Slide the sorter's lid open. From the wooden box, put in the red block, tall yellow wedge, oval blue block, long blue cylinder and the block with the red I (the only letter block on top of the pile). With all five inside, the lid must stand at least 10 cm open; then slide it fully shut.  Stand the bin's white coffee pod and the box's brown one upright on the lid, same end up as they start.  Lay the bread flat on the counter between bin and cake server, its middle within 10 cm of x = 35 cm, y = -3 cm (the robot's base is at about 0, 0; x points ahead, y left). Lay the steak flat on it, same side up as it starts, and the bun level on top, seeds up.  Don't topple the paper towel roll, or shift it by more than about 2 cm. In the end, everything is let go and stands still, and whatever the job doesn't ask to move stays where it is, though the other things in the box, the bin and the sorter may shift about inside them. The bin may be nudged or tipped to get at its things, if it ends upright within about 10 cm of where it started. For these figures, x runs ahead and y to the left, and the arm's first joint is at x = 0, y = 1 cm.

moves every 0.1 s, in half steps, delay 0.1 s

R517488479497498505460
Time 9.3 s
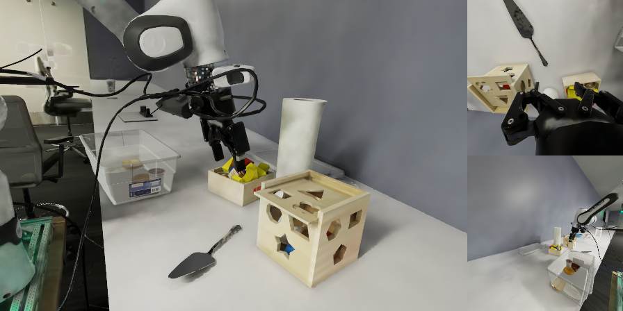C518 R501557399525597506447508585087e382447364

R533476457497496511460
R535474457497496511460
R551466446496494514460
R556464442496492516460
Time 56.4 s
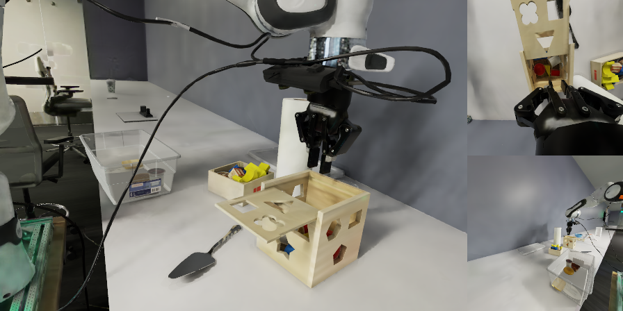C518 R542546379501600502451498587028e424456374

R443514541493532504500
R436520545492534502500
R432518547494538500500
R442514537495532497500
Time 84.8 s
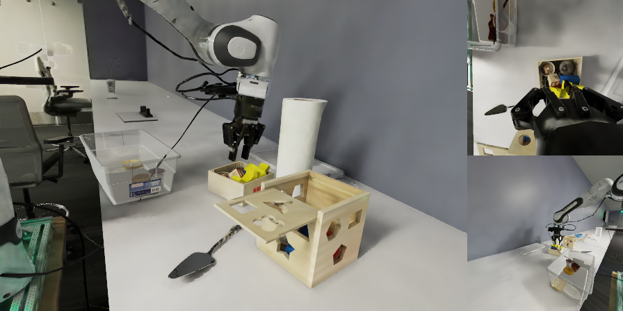C518 R507564439486599499572511568043e417454386

hold
hold
hold
hold
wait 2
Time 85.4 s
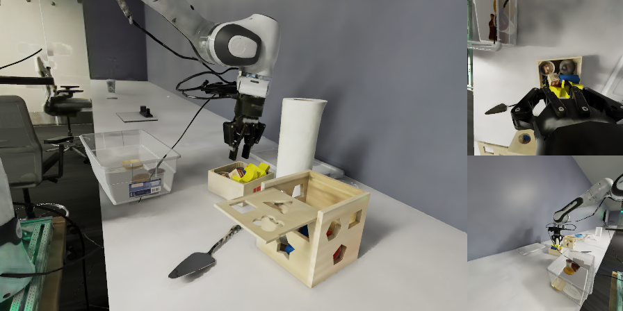C518 R507564439486599499572511568043e417454386

hold
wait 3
R495504504496492501500
R492504509492482502500
R488504516487468504500
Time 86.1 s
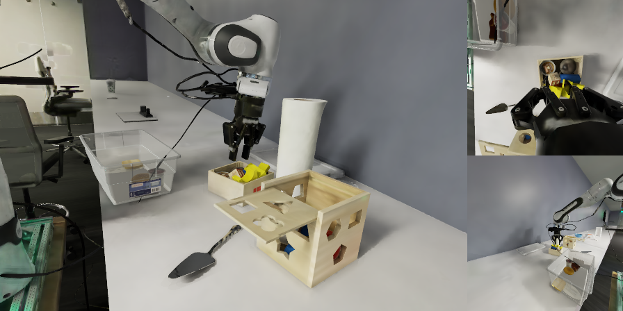C518 R507565438486599497572512569043e417454387

R484504525483458505500
R488506531479450506500
R490508532479446506500
R495516526483452505500
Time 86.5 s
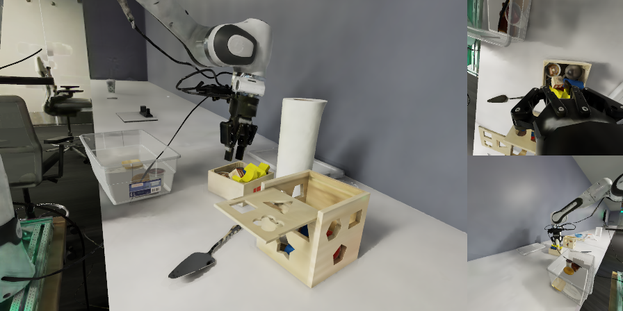C518 R503565439486598485558520579043e417455389

R500522521487462506500
R502522514491470505500
R507520509495478504500
R508516506497486503500
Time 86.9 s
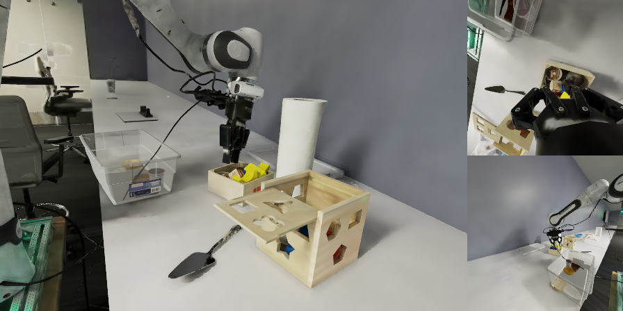C518 R501569441488596475545527585043e419457392

R509514508501490502500
R507516509501492502500
R507512510502492501500
R509510510502492501500
